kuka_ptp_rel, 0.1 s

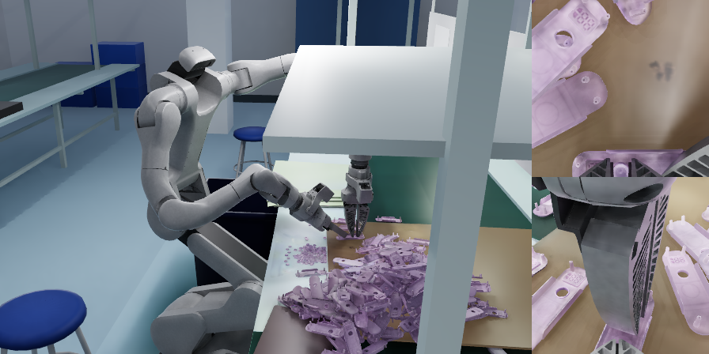R joints -58 -24 -39 -125 26 -65 4, 336 123 25, 46 61 -64, 80 -60 0, 0. L joints -37 24 130 -84 -95 59 -15, 367 149 23, 0 0 -100, -84 -54 0, 10. Base. Camera 819 -1414 809, -42 84 -34, 89 45 0

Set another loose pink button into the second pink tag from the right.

L: PTP_REL {A1 0.00, A2 0.00, A3 0.00, A4 0.06, A5 0.00, A6 0.01, A7 -0.11}
L: GRIP(24.6)
